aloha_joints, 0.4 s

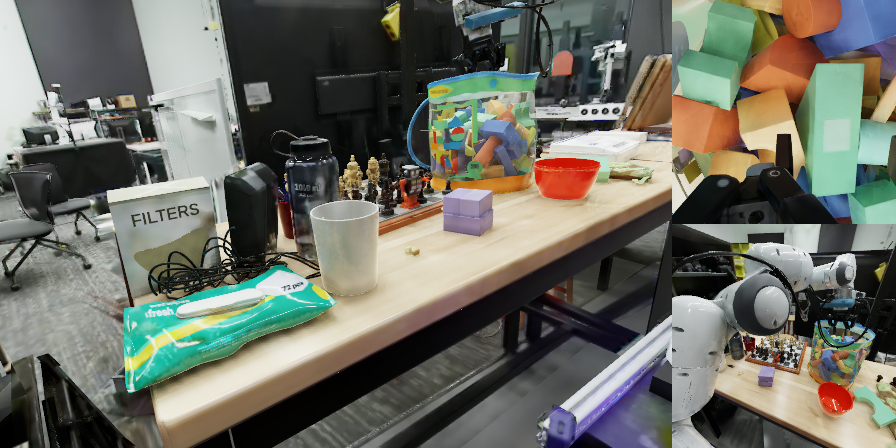R joints -7 30 -23 -64 0 90 -2, 615 -309 272, -13 -17 -98, 41 89 -21, 53. Camera -64 609 271, 81 -49 -32, -54 -84 -8
[-0.120, 0.521, -0.406, -1.109, -0.008, 1.573, -0.033, 0.61]

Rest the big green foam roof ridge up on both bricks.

[-0.117, 0.697, -0.403, -0.968, -0.042, 1.450, 0.034, 0.61]
